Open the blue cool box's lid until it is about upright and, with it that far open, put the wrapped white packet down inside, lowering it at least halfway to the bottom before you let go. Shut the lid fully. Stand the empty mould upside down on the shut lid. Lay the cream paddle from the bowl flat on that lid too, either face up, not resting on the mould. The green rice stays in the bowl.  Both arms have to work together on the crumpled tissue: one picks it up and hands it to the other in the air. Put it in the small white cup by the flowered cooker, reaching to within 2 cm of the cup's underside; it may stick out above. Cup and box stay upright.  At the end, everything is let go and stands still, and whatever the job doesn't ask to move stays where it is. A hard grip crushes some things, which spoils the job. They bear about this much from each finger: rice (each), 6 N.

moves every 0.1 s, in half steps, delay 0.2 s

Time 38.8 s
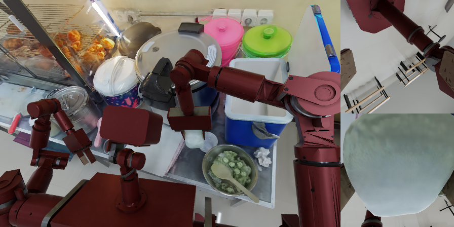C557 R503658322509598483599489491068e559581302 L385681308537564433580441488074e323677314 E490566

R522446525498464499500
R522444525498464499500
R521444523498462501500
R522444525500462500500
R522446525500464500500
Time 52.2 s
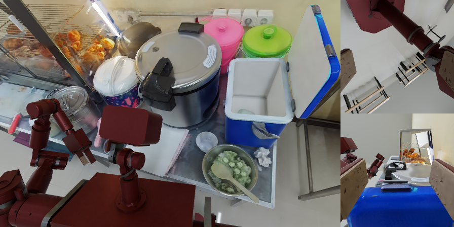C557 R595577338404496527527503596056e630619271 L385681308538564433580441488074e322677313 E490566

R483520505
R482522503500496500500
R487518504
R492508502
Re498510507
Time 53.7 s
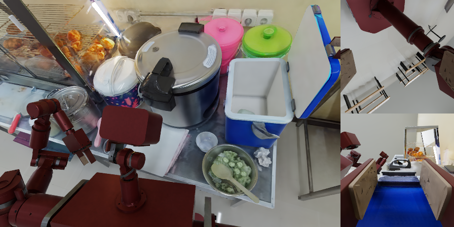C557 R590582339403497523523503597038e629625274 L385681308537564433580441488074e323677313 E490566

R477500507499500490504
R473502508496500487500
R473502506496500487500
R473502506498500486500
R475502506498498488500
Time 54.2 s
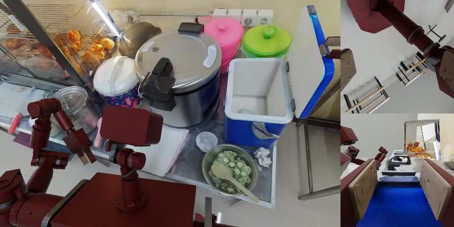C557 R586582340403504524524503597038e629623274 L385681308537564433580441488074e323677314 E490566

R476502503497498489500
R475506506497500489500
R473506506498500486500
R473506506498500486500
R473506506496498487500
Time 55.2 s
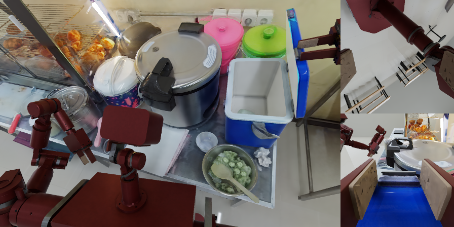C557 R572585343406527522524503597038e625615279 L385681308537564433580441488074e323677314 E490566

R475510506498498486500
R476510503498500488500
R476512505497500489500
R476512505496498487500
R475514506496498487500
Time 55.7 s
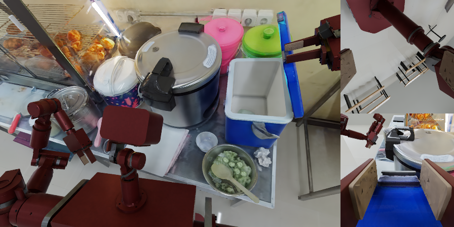C557 R566588345410539521524503597038e622611282 L385681308537564433580441488074e323677314 E490566

R475514506498500486500
R476514505498500486500
R478512504497500489500
R478514504497498489500
R478518504498498488500
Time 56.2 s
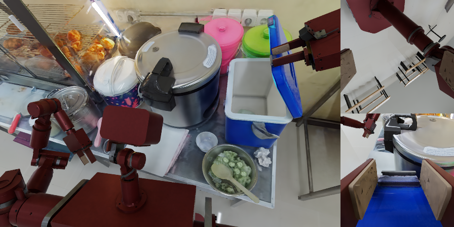C557 R560592346416550519524503597038e618608285 L385681308537564433580441488074e323677314 E490566

R478516504498500488500
R478516504496500487500
R478518504496498487500
R480516504497498489500
R480518504498500488500
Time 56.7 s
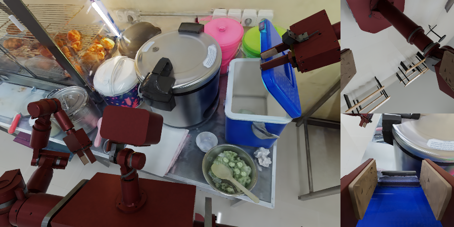C557 R554596347422560517524503597038e615605288 L385681308537564433580441488074e323677314 E490566

R480520504498500486500
R480520504496498487500
R480520502496498487500
R480520504498500486500
R482518503498500488500
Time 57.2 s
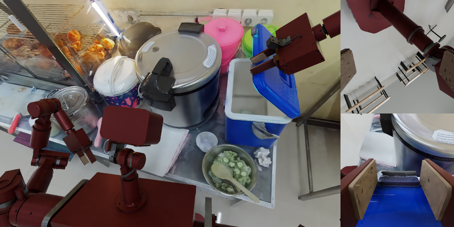C557 R549601348429569515523503597038e611602291 L385681308537564433580441488074e323677314 E490566

R484520503497498489500
R484522503496498487500
R484522503498500486500
R484522503498500486500
R484522503496498487500
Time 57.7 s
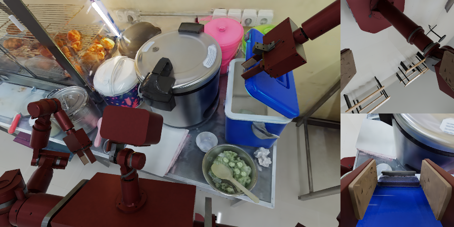C557 R544607349438577512524503597038e606600293 L385681308537564433580441488074e323677314 E490566

R486522502497498489500
R486522502497500489500
R486524502497498489500
R486526502498498486500
R488524502498500486500
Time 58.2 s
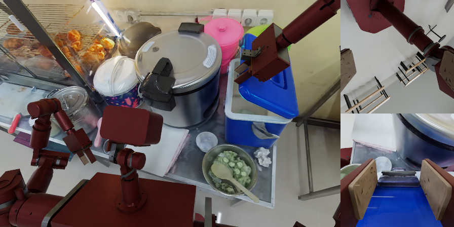C557 R540613350447584510524504597038e602599296 L385681308537564433580441488074e323677314 E490566

R488524502496500487500
R488522502497498489500
R490522501497498489500
R490526501497500489500
R492526500498500486500
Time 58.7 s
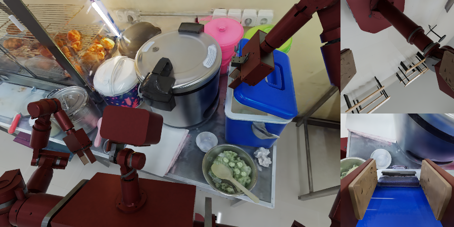C557 R537619351457590507524504597038e597598299 L385681308537564433580441488074e323677314 E490566

R492526500498498486500
R490526501496498487500
R492524500497498489500
R494526500497500489500
R494526500497500489500
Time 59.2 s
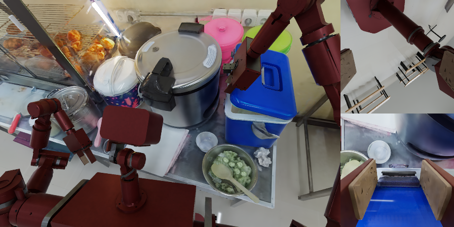C557 R535626351468595504524504597038e592597301 L385681308537564433580441488074e323677314 E490566

R494528500498498486500
R496526499498498486500
R496526501496500487500
R496524499497500489500
R498526499497498489500
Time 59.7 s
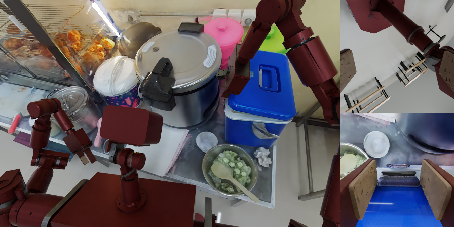C557 R534633351480598502524503597038e588597303 L385681308537564433580441488074e323677314 E490566

R498528499497498489500
R498528499496500487500
R498528501496500487500
R499528498498498486500
R499526498498498488500
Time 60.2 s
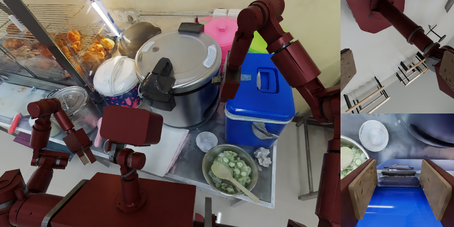C557 R533640351491600499524503597038e583598306 L385681308537564433580441488074e323677314 E490566

R500514500498500494518
R500504500499500498518
R500500500500500500506
hold
hold
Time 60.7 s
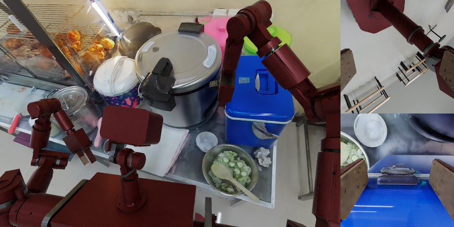C557 R533644352497600498524503597056e580598307 L385681308537564433580441488074e323677314 E490566

hold
R489458491501502502518
R476416484499502504518
R467420472503508518500
R461438460507514529500
R464446456508514533500
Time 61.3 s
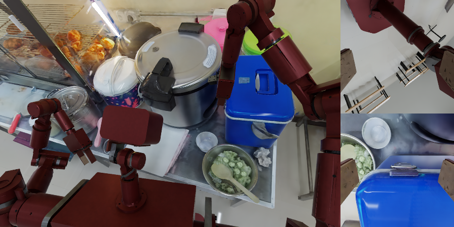C557 R529634349494600498526504597074e578595306 L385681308537564433580441488074e323677314 E490566

R462446457508514533500
R465448458508516535500
R464448456508516535500
R462448457508516533500
R462448457508516533500
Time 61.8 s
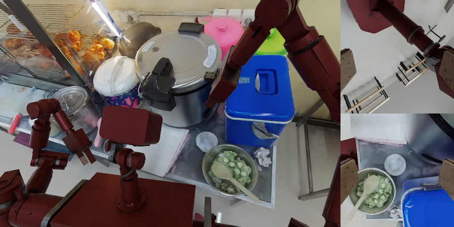C557 R518619338464593508538507592074e591595301 L385681308537564433580441488074e323678313 E490566

R464448456508516535500
R465448458508516533500
R462446457508516533500
R462446457508514535500
R481470477506508519500
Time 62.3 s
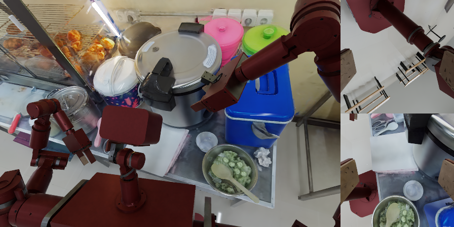C557 R507605326439577522549514586074e602597296 L385681308537564433580441488074e323678313 E490566

R499494496
hold
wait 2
L509500503e504498505
L534500511505502494500e515496516
L566498520511506488500e530490531
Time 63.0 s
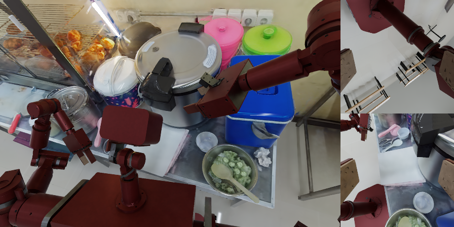C557 R504600322432568527552518584074e606597293 L385681308537564433580441488074e324677314 E490566

L596498528518510482500e544482543
L624500532525514478500e558476554
L646500534531518476500e572466562
L663500536538520474500e582456566
L672500533546524472500e589446563
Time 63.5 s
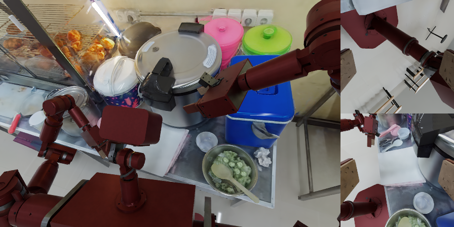C557 R504600322432568527552518584074e606597293 L409681314541568439568433471074e334673324 E490566

L676502525552530472500e597436559
L675500520557534473500e599428552
L672500512562538471500e602422543
L662502505564542471500e599420532
L649504496564544475500e596420522
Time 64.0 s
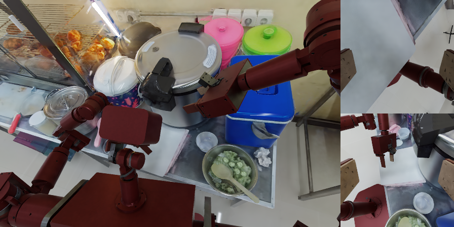C557 R503600322432568527551518584074e606597293 L455682321548579462537443426074e358657338 E490566

L632504488562546478500e591422511
L612504484556546479500e580430504
L591506482549540483500e568438497
L572506481540534488500e557450494
L550504485531526493500e542464494
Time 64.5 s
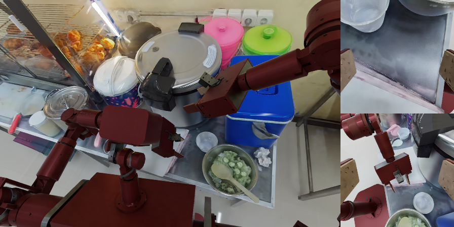C557 R504600322432568527552518584074e606597293 L490683319556582487491490401074e381638343 E490566

L529504492517516495500e524478495
L512502497508506498500e508492498
hold
hold
hold
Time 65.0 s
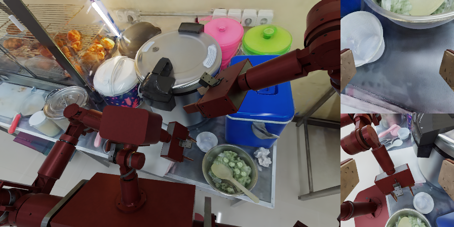C557 R504600322432568527552518584074e606597293 L500684316558581493475510404074e389631342 E490566

hold
L507508504500502500494
L515516508500502500494
L515518510498500501489
L515518510498500501489
L515516508500502500489
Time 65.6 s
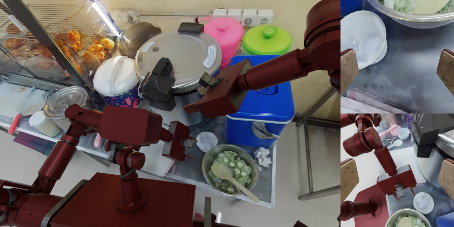C557 R504600322432568527552518584074e606597293 L502686318558581493474511404066e390632341 E490566

L515516508500502500489
L517518509500500500489
L517520509500500500489
L517520509500502500489
L512516507500502500489
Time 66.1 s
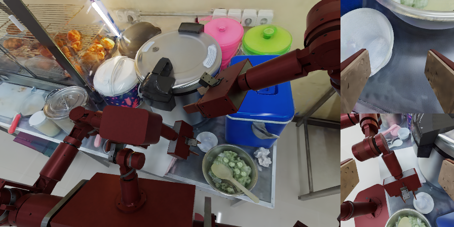C557 R504600322432568527552518584074e606597293 L506691321558581492473510404045e393635340 E490566

L513518502500500500491
L517522501
L517522501e517500493
L513518502e513496496
L513518500
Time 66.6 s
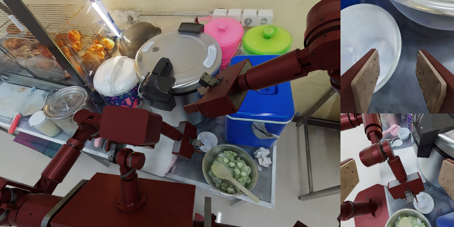C557 R504600322432568527552518584074e606597293 L510696322558581492473510404030e397637338 E490566

L516520497
L518522497
L512516499
L504506499
hold
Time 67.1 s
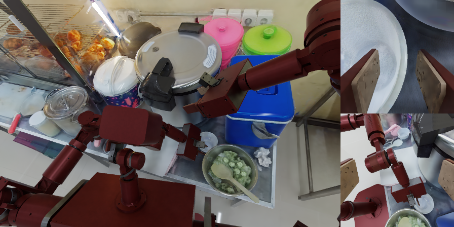C557 R504600322432568527552518584074e606597293 L514701322558581492473510404030e400639337 E490566

L500500500500502500494
L500500500500502500494
L500500500500500500489
L500500500500500500489
L500500500500500500490
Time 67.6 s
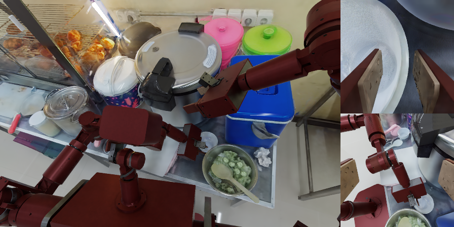C557 R504600322432568527552518584074e606597293 L514702322558581492472510405022e401639336 E490566

L500500500500500500491
L500500500500500500494
L500500500500500500495
L500500500500500500495
L500500500500500500495
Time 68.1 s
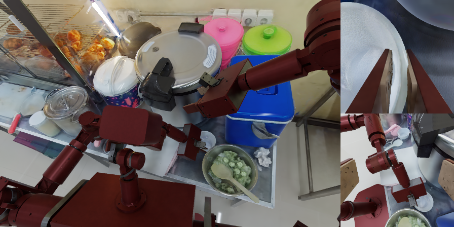C557 R504600322432568527552518584074e606597293 L514702322558581492472510405008e400639337 E490566

L481466506498500494504
L464434511495500489500
L459438504491502478500
L461450489488502466500
L460456485485502465500
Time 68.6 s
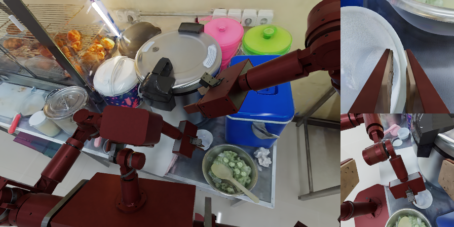C557 R504600322432568527552518584074e606597293 L510693322563576489472509404007e393639339 E490566

L462456486485502465500
L462456486485500465500
L462456484485500465500
L462456484485502465500
L460456485485502465500
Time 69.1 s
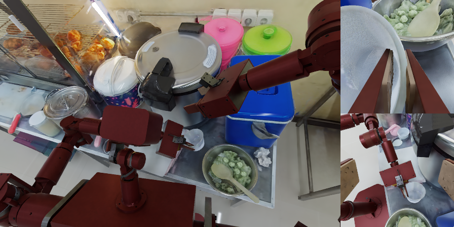C557 R504600322432568528552518584074e606597292 L500681318584550479472506404007e369652341 E490566

L477476492490500480500
L496498499
hold
hold
hold
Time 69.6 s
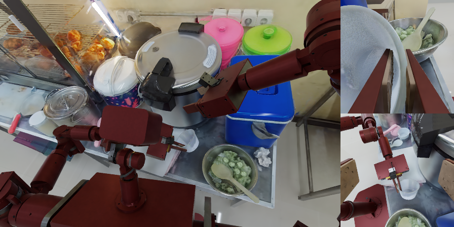C557 R504600322432568527552518584074e606597293 L494675315592531475472504404007e356661337 E490566

L501496498e500500500
L507488494496500495500e504500501
L516476489493500490500e506500500
L523466485490500486500e513500500
L527454479486500481500e517500501
L529444477483500476500e519500501
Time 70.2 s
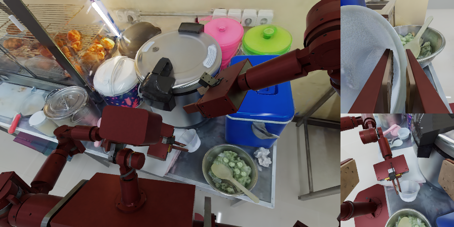C557 R504600322432568527552518584074e606597293 L496671314593526474473501404007e357661337 E490566

L531434476478500475500e521502502
L529426477475500472500e525502501
L525422478475500470500e527502500
L522416481470500469500e529502500
L515412487470500467500e530506497
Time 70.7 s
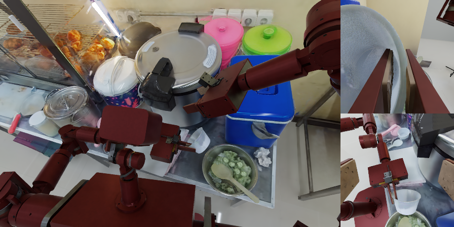C557 R504600322432568527552518584074e606597293 L504654308596498472472488405007e363662337 E490566

L510412491467500466500e532506497
L503414495467500464500e535502498
L495418504465500465500e532500497
L486422510465498466500e532500497
L481428514465498466500e532500497
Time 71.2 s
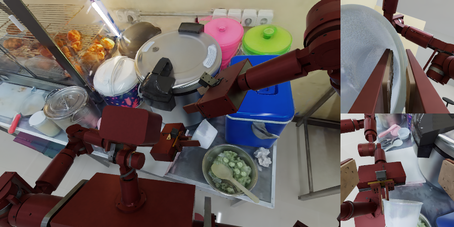C557 R503600322432568527551518584074e606597293 L506630305589460479465470411007e372662337 E490566

L477436519465500466500e534500494
L471446523468500468500e532500495
L466454527468500468500e532500495
L465464529470500469500e529500493
L465472529471498473500e527500494
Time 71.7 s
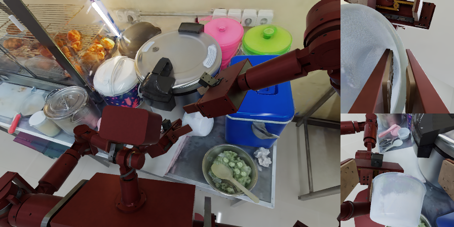C557 R503600322432568527551518584074e606597293 L500613311571430498454455423007e380662336 E490566

L466478527474498476500e526498495
L467484524477498478500e522498496
L469490524479498479500e521498494
L473494521484500482500e515500496
L477496515488500487500e512500497
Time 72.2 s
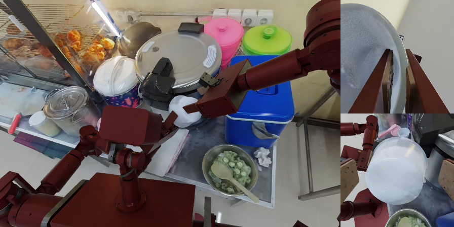C557 R503600322432568527551518584074e606597293 L490606318552417518443450435007e387662334 E490566

L484498511491498492500e508498498
L491500505494500495500e506498498
Le504500499
hold
hold
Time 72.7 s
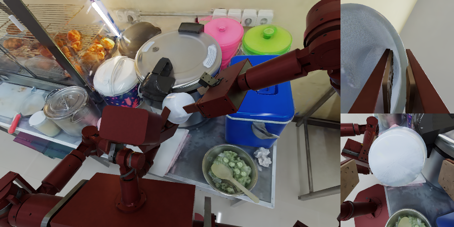C557 R503600322432568527551518584074e606597293 L486606322545414526439450439007e389662334 E490566

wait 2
L506490498501494510500
L514480498500490521500
L514476498498492521500
L513480496499494517500
L515482494501496510500
L515482494
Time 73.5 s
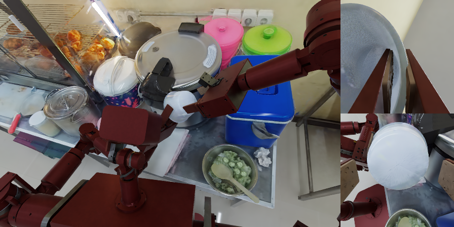C557 R503600322432568527551518584074e606597293 L489603321554421530450442436007e389659335 E490566

L515484494e515504494
L517484493e516506491
L510492497
L503498497
hold
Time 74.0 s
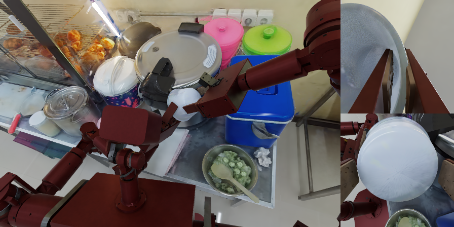C557 R503600322432568527551518584074e606597293 L492598320556422530452441435007e391657335 E490566

hold
R500500500500500500495
R500500500500500500495
R499500498500500500494
R499500498500500500495
R500500500500500500495
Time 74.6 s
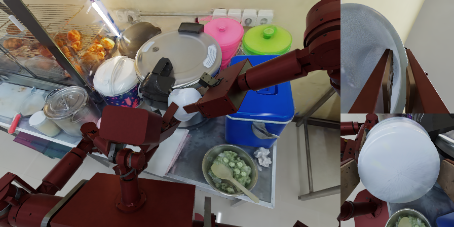C557 R503600322432568527551518584072e606597293 L492598320556423530452441435007e391657335 E490566

R500500500500500500507
hold
hold
hold
L500500500500500500540
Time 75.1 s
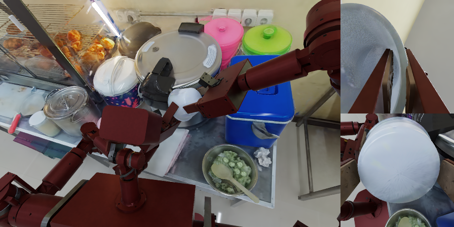C557 R503600322432568527551518584072e606597293 L493598320556423530452441435007e391657335 E490566

L500498500500500500540
L500498500500500500526
L500500500500500500509
hold
hold
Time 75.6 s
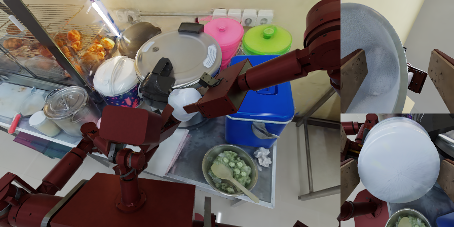C557 R503600322432568527551518584072e606597293 L493598320556422530452441435054e391657335 E490566

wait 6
R515484494
R532468487
R535462486
R535464486
R521478492
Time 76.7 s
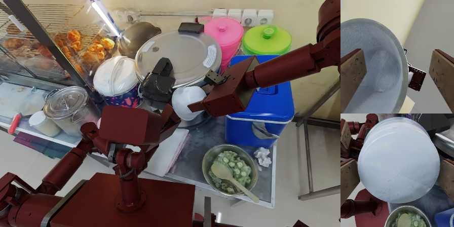C557 R507596321432568527552518584072e607596291 L492598320556422530452441435055e391657335 E490566

R506494498
hold
hold
R505504509499500496500e496498501
R523516535499504488500e491494505
R550532565499510475500e487490506
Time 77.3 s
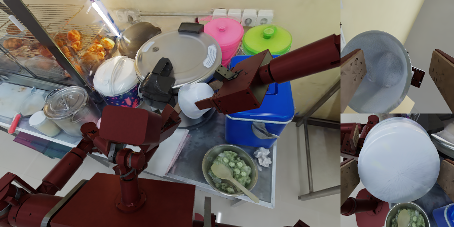C557 R512593320432568527552518584072e608594289 L493598320556422530452441435055e391657335 E490566

R576546582496512464500e481484506
R598558586490512457500e475480507
R618564576482514453500e473480508
R633562555475514449500e471476507
R636552529471512450500e471476507
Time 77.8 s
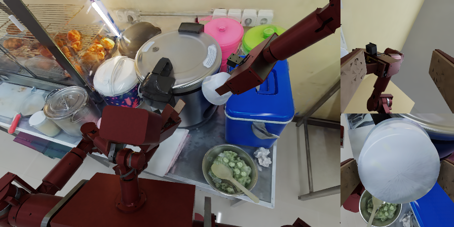C557 R531604338458587528562505578072e604591291 L493598319556422530452441435055e392657335 E490566

R626538505469512459500e474480503
R604526486470510469500e480482502
R578514481474508476500e482484501
R544504485483506486500e486490502
R515500494494502495500e494496502
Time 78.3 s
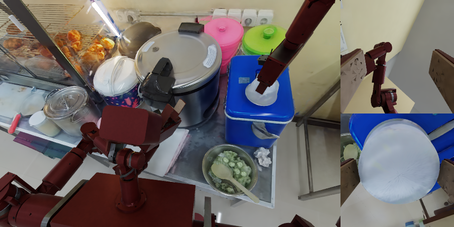C557 R563615342496600504570500571072e598586292 L493598319556422530452441435055e392657335 E490566

hold
hold
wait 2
R500510500500500500504
R499522502
R499528502
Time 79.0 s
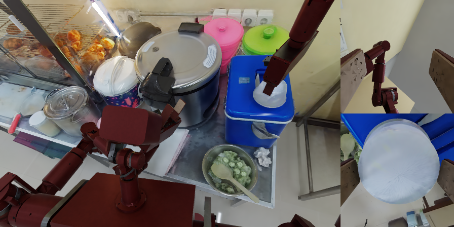C557 R567616341500600500571500570072e597585292 L493598319556422530452441435055e392657335 E490566

R499528502
R501528502
R501528502
R500516500
hold
